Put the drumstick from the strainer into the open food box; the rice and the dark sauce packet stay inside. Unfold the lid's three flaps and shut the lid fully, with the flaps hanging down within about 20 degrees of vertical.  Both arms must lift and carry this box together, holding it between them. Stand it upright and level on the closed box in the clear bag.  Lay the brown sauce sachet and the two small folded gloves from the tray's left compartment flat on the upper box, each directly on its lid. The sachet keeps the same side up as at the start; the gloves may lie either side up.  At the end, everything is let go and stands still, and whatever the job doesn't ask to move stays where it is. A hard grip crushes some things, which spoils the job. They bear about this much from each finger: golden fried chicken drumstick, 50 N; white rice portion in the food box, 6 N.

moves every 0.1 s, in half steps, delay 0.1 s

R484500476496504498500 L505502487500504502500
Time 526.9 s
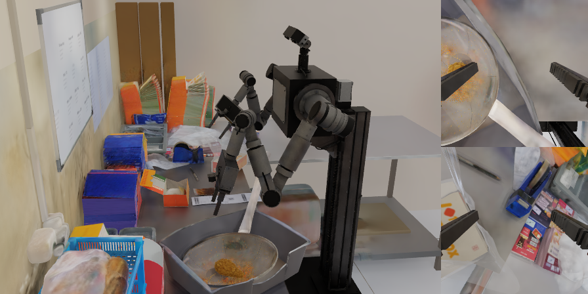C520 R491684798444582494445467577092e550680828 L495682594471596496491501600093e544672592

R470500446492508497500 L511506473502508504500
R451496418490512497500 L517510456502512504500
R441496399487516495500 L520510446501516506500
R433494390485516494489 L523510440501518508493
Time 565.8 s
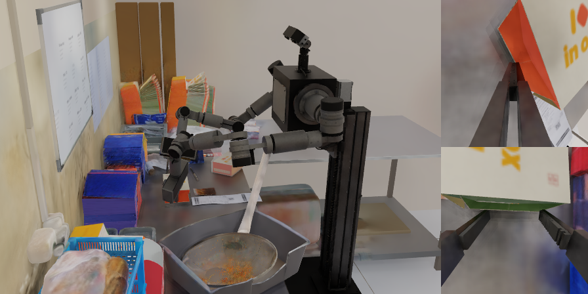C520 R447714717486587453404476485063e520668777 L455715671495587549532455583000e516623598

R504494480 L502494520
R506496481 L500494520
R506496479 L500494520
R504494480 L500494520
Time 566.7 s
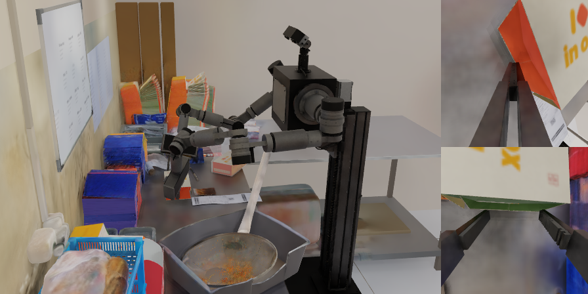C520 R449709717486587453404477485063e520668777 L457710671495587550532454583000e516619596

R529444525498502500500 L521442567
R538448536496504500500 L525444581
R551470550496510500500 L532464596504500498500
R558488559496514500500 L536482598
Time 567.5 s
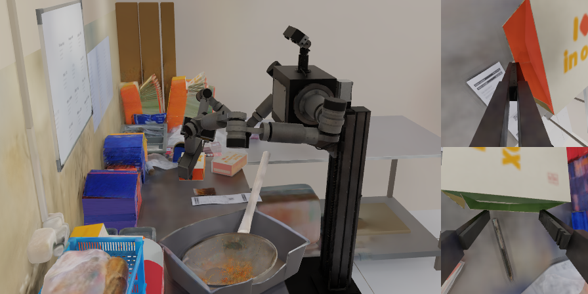C520 R468696740479586454403476500063e532679787 L470699694496586551532452582000e514608602

R560498563496516500500 L543496601504500498500
R562498561496516500500 L541494601506500499500
R562500561498516500500 L546494612506500499500
R560502559498514500500 L543494601
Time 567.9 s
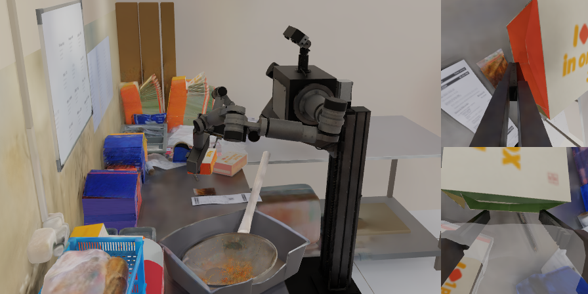C520 R480697754474586455403477513063e543685794 L477700705497585552531451582000e513606611

R500500500500500500500 L500500500500500500500
R500500500500500500500 L500500500500500500500
R519486510497504506500 L492492537504488498500
R515500510 L518496536
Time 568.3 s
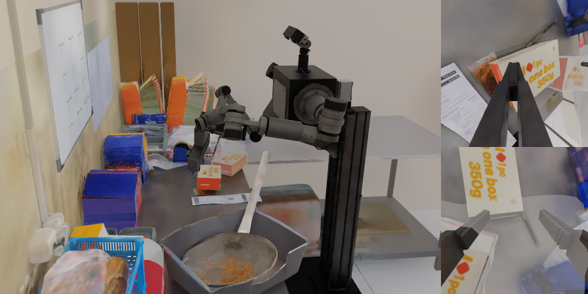C520 R484695756471584454404476515063e545686795 L478698715496584555529449581000e513605614

hold
hold
hold
R500508500507494489492 L504502480502500500500
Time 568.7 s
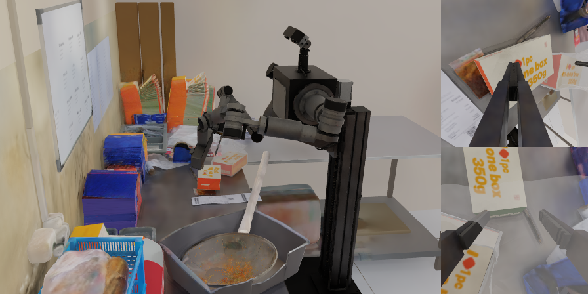C520 R485696757471584455404476516063e546686796 L480698717496583555530448580000e514605616

R498516500517490476492 L510504461504502498500
R494518501521488474488 L509506451504502496500
R498520502521488474491 L510504449504500496500
R496522502521488474487 L511508451504500498500
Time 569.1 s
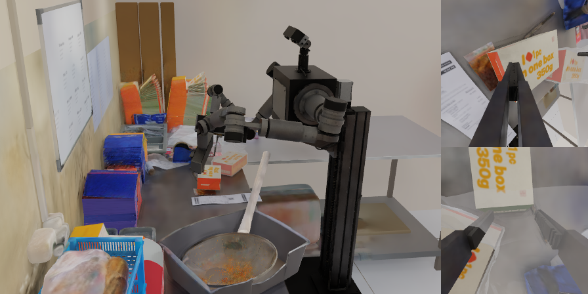C520 R485699757489592463401490507051e535681795 L481699709498582557530446579000e514606608

R496526500521488474490 L511514453506502499500
R498530500514492483493 L510526467
R498534498507496493500 L510536479
R500536496 L509536495
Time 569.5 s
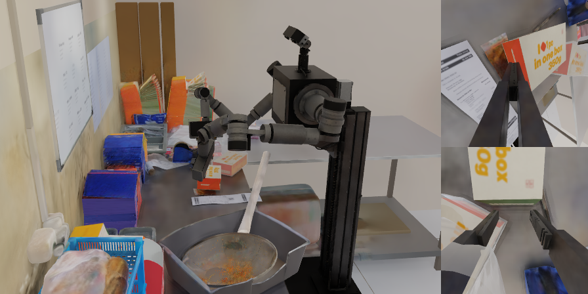C520 R484705757505597475400505500039e527677793 L484702700499580560530443577000e515610598

R500536496 L506538503
R500534496 L506538505
R502536496 L508540505
R502536498e515510514 L506540505
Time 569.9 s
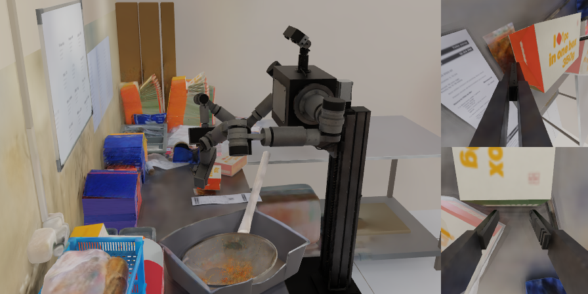C520 R484713756506597476400506500038e531679794 L485710700499580560530443577000e515614599

R502536498e515510514 L506538505
R500520498 L504520504
R500506500 L502506502
hold
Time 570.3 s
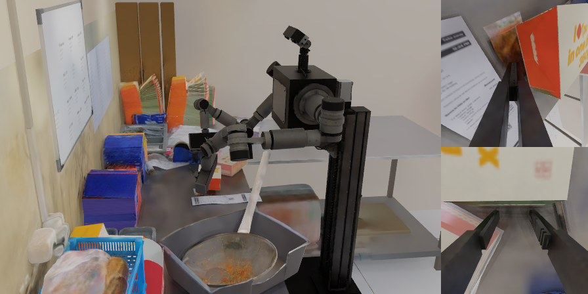C520 R484718756506597476400506499038e533681795 L486716701500580560529443577000e515619601

hold
hold
hold
R500502496502498500500 L503500508502502498500
R503504494 L506502517
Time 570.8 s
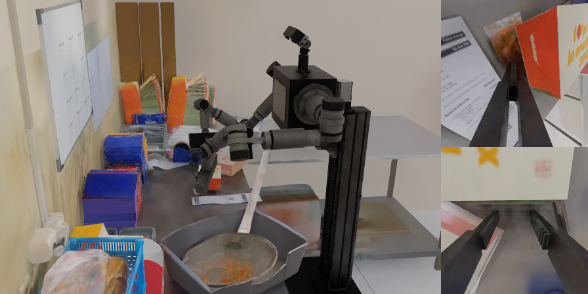C520 R484719756506597476400506499038e533681795 L486716702499580560530443576000e515619601

R501502494 L506504521
R501500494 L502502522
R501500494 L502500516
R499500492 L501500512
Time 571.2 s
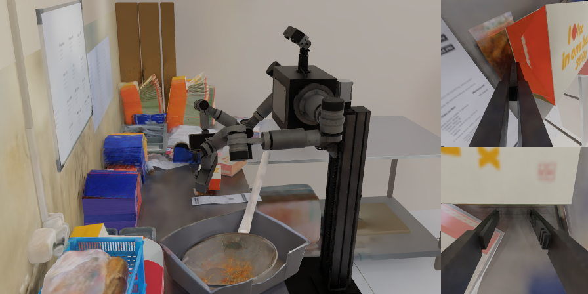C520 R485719755506597477400506498038e533681795 L487717706500580560531442576000e514620604

R499500492 L499500510
R501500494 L501500508
R501498492 L501500508
R499498492 L501500508
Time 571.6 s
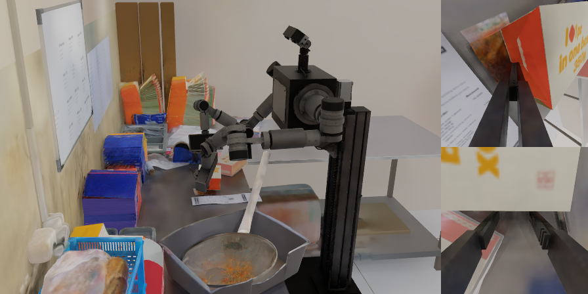C520 R485719754506597477400506499038e533681794 L486717707500580560531443576000e514620605

R499500490 L501500510
R501500488 L501500512
R500498486 L500500514
R500498482 L500500516
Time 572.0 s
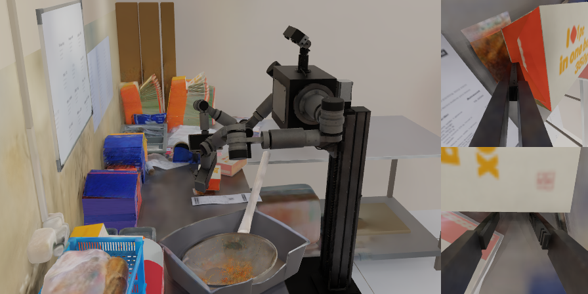C520 R484719754506598479400507500038e533680793 L486717707500581559530444577000e514620607

R500492484 L500494514
R500486486 L500486514
R499476488 L501476512
R499468488 L499468510
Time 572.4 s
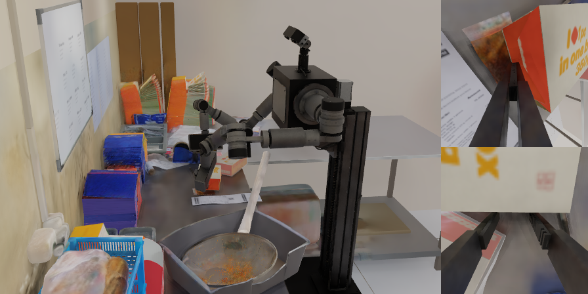C520 R485718754507598480400508502038e532680792 L485717707500581558529445578000e514619607

R499478488 L499476510
R497492488 L501488508
R499496488 L501494508
R499496488 L499494510
